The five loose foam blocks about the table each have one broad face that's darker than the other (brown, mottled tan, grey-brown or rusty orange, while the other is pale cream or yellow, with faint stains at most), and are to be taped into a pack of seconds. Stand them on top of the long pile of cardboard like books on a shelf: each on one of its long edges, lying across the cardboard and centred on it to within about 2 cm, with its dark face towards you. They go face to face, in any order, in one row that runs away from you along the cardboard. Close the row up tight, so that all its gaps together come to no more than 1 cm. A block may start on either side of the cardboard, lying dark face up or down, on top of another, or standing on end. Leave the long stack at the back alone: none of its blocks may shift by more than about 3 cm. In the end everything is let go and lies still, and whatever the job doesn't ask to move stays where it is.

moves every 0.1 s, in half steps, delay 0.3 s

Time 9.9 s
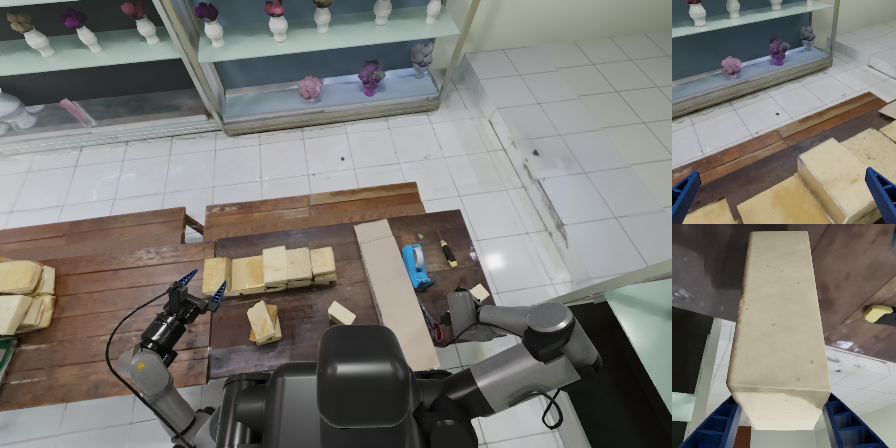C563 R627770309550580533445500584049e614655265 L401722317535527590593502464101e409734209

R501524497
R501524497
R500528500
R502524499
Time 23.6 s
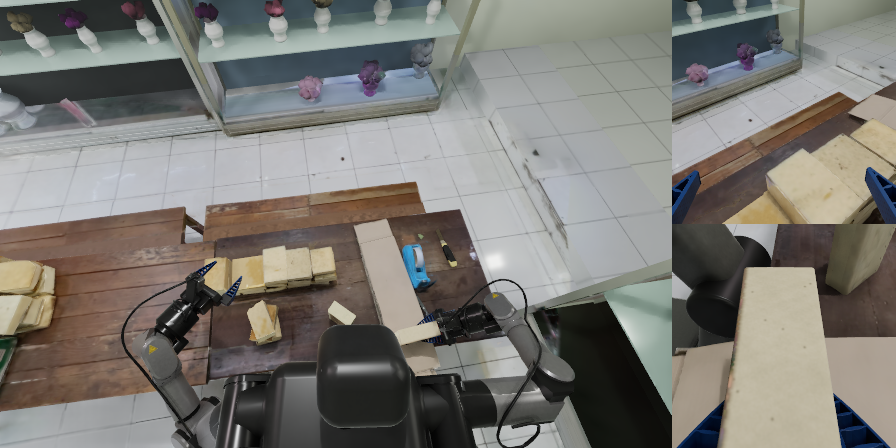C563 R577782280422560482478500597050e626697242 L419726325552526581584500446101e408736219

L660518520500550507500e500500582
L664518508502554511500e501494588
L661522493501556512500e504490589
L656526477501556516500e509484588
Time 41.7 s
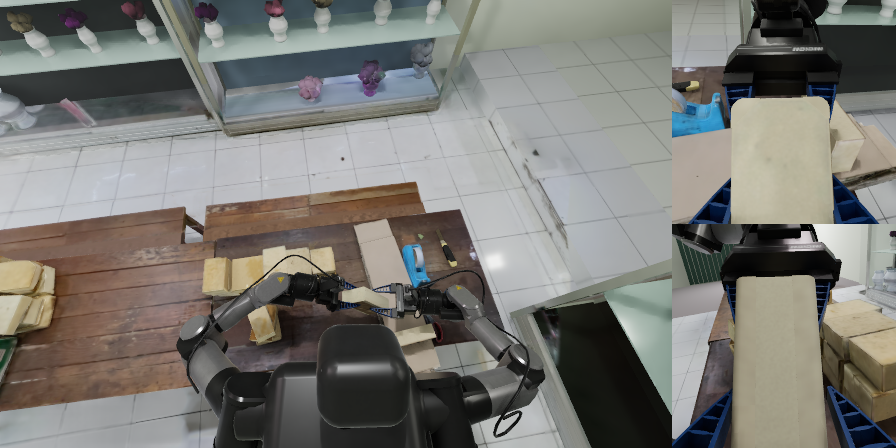C563 R530756305401511505506510599048e619713248 L521751305594532491494490401047e406720270

R500502500500500500460 L499500498500502500536
L500500500500500500530
L501500502500500500510
L491498501
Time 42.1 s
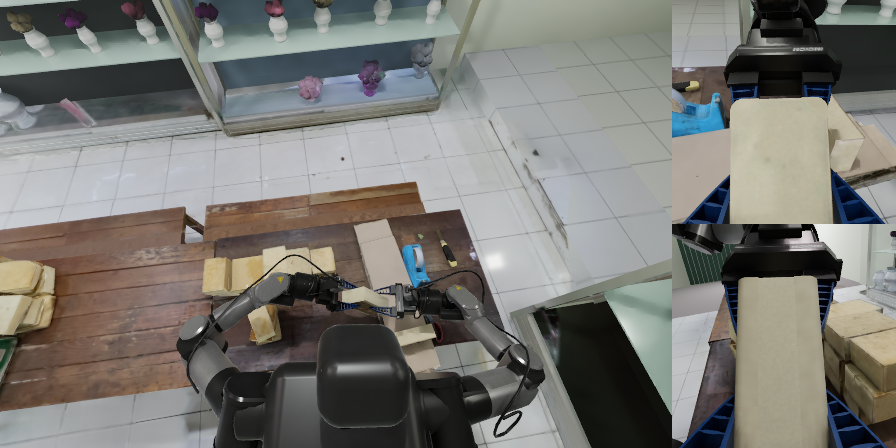C563 R530757305401511506507510599048e619713248 L521751305594532490493490401072e406719270

L482494502
L481496503
L482496502
L484496501
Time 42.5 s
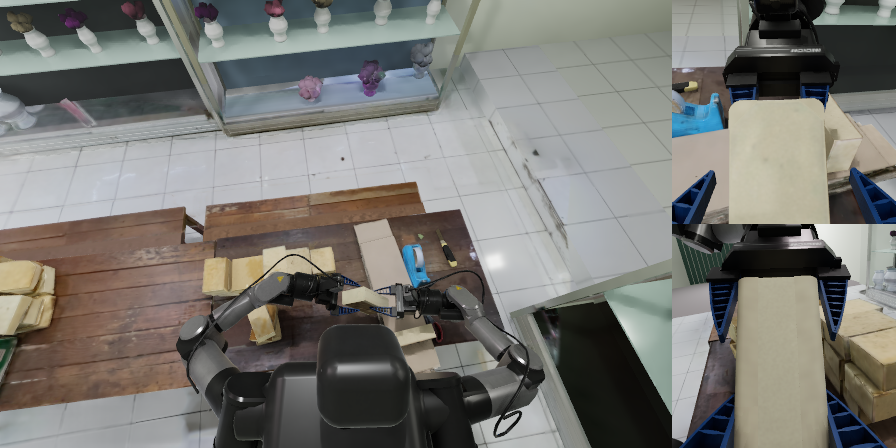C563 R530757305401511506507510599048e619713248 L519751305594532490493490401082e406719269

L484496501
L486496500
L486496500
L486496500
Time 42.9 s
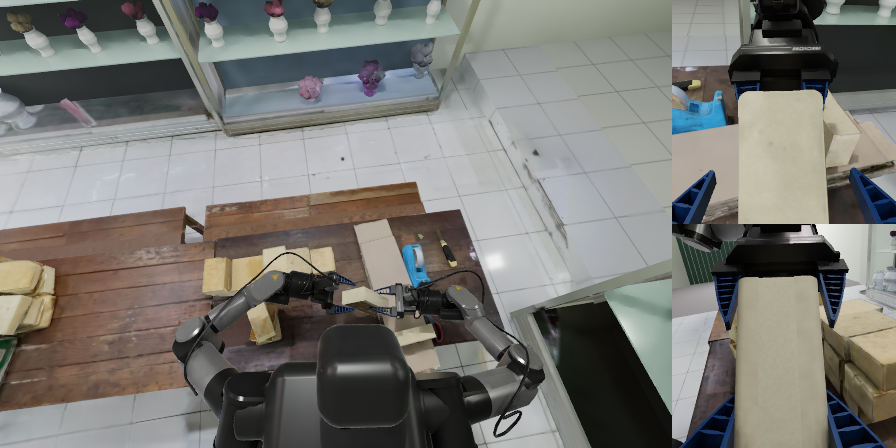C563 R530757305401511506507510599048e619713248 L516750306594532490493490401082e404718268

L488496501
L490496499
L490498499
L488498501
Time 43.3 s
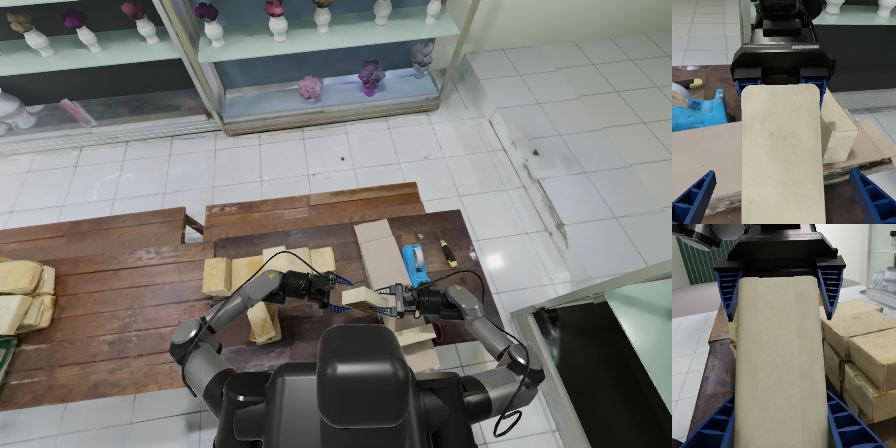C563 R530757305401511505507510599048e619713248 L514749306594532490493490401082e403717267

L491498501
L491500501
L490498499
L488498501
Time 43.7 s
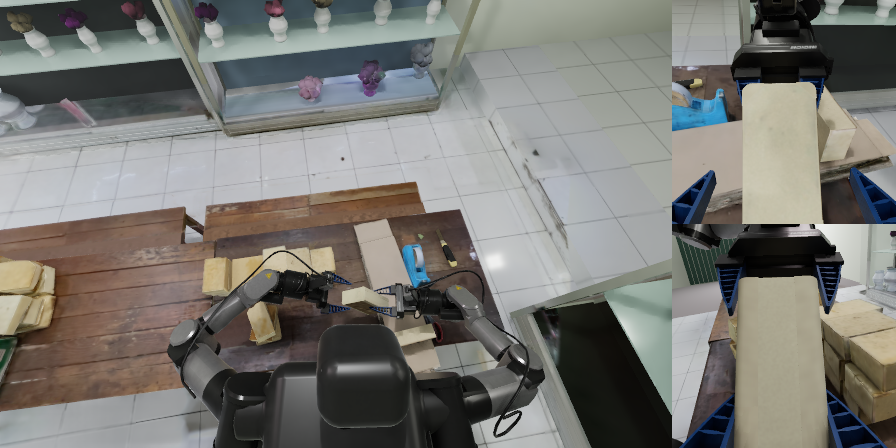C563 R530757305401511505507510599048e619713248 L512748306594532490493490401082e402717267

L488498501
L488498501
L489498502
L494500502
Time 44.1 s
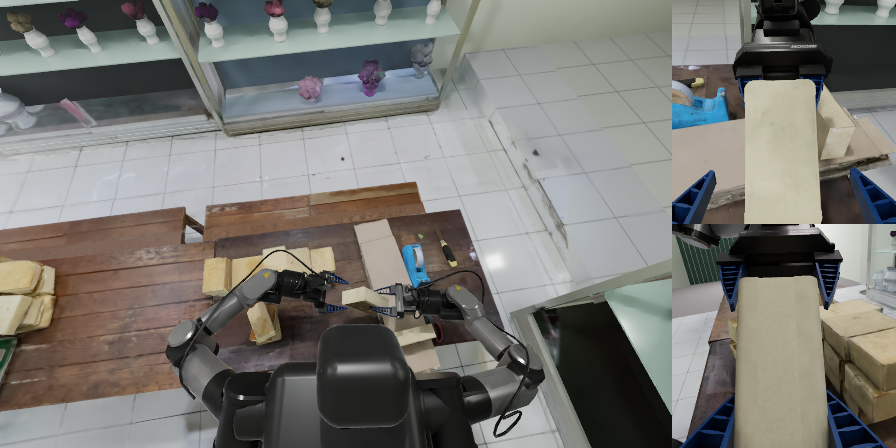C563 R530757305401511505507510599048e619713248 L511748306594532490493490401082e401716266

hold
hold
hold
R501506494499496496490e502494503
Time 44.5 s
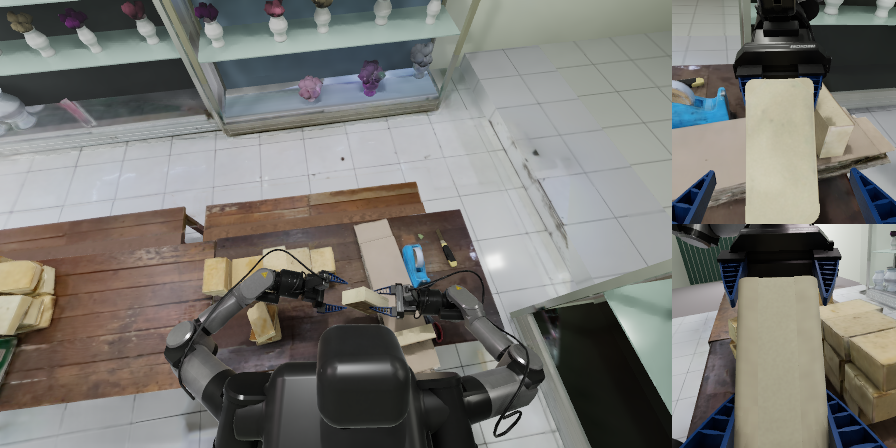C563 R530757305401511505507510599048e619712249 L509747306594532490493490401082e400716266

R511522481501488480490e508478509
R530546466505478461490e516456513
R554560462510472447490e521440517
R579566466513472436490e521428517
R604562479515474432490e519422511
R617550491517478436490e514422507
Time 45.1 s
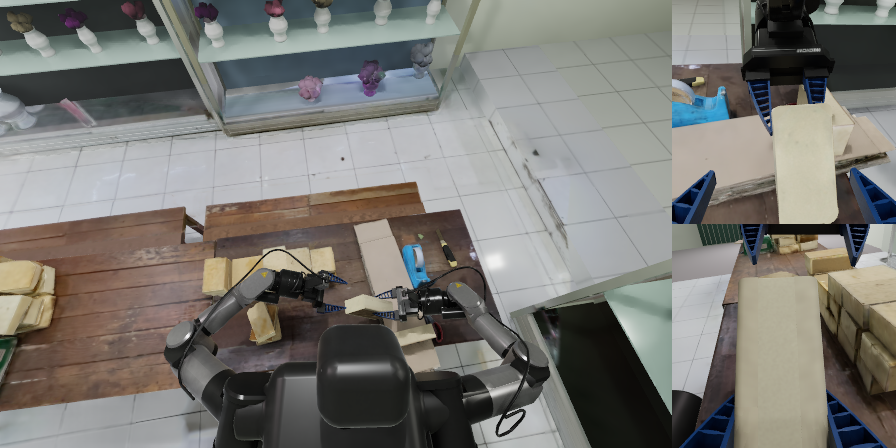C563 R536766298407535492494506600048e621705251 L509748306594532490493490401082e400716266

R616534504517484443490e511430502
R598518509515488454490e508444497
R562506509510494472490e503466498
R522500504503498491490e502486499
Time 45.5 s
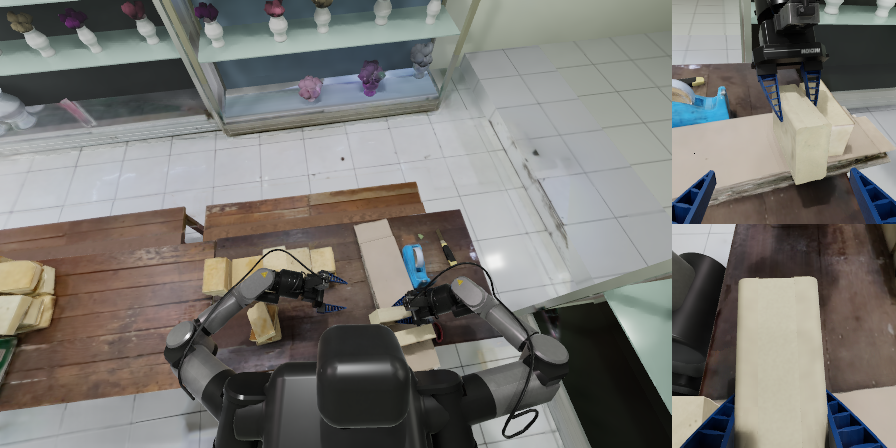C563 R560778295435575486480502598048e624692253 L509748306594532490493490401082e400716266

hold
hold
hold
hold
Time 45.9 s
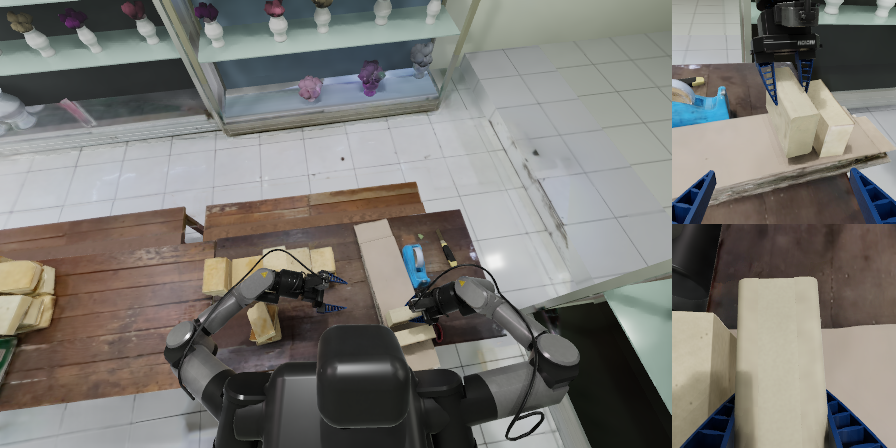C563 R567779297445582487477500597048e625686252 L509748306594532490493490401082e400716266

L488508493508504504500e493494497
L455530472525518519500e480474492
L408556449546538539500e464450486
L361574439560556556500e454430478
L317576442563566566500e451414473
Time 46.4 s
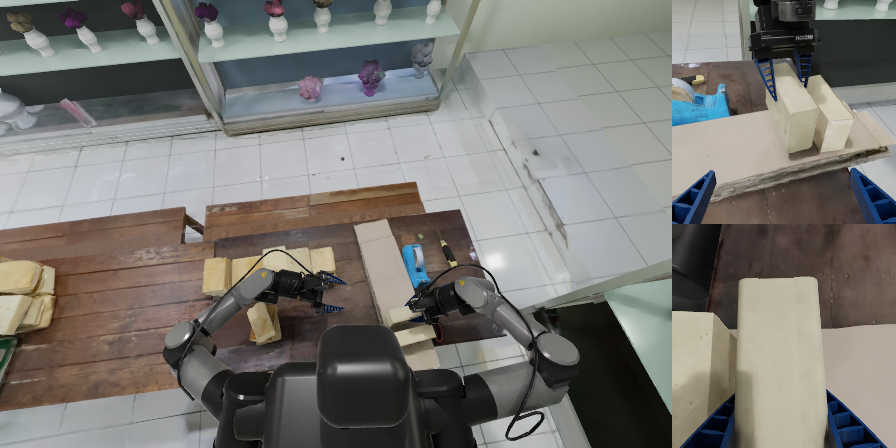C563 R567779297445582487477500597048e625686252 L505750304591539488488498401082e398712264

L286562453558572572500e455404465
L273540467546570575500e464406464
L289512480535562570500e474414465
L331490488523548557500e484432470
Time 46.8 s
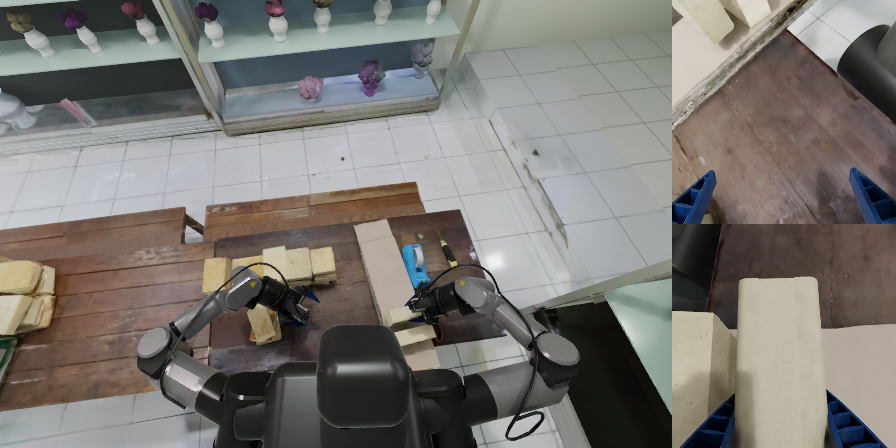C563 R567779297445582487477500597048e625686252 L462767291546586479432519429082e389695258

L397486494511530534500e492458481
L461492500503510512500e498484494
L494498502
hold
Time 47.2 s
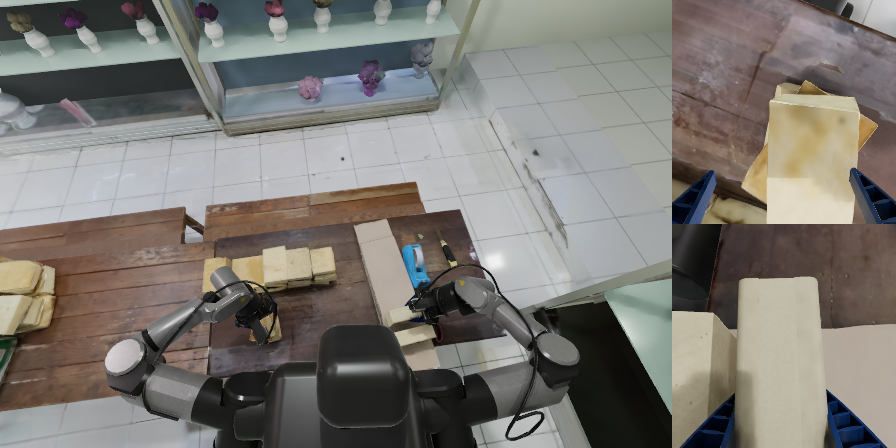C563 R567779297445582487477500597048e625686252 L432767288509598483411501454082e385684253

hold
hold
R500512500 L499506498501502502506
R502522499 L497512499501502502506
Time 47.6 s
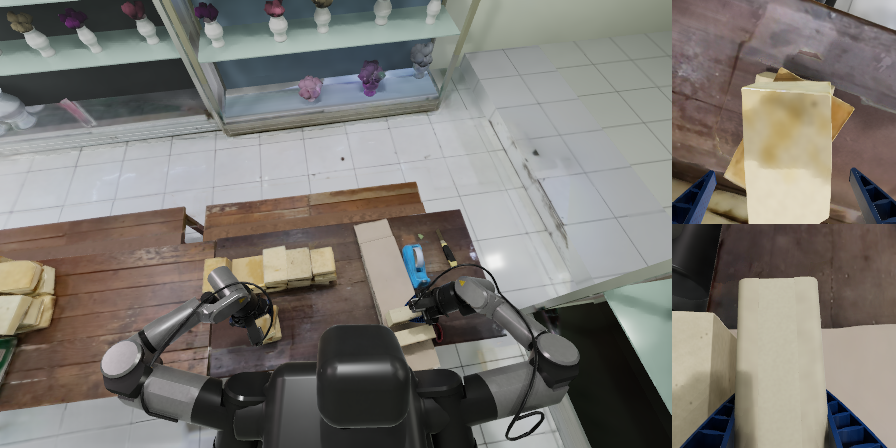C563 R567779297445582487477500597048e625686253 L432767289508598484411500454082e385683252

R501524497 L498522497500502500512
R501522497 L498528497499502498509e502494503
R499520498 L497526495499502498505e501490504
R499512498500500500514 L496522498500502500506
R499504498500500500511 L497526499501500502506
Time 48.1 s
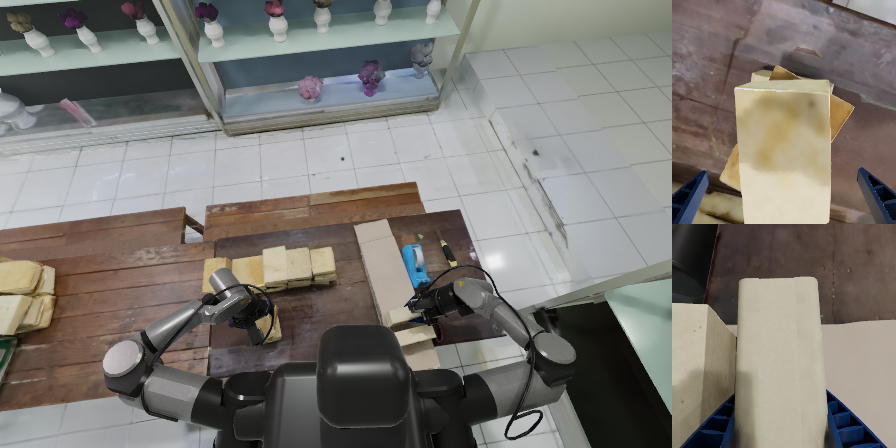C563 R567783297445582487477500597048e625689253 L431771288508598484410500456096e385683253

R499500498500500500509 L501530497
L501530494
L501530494
L503530493e503504508
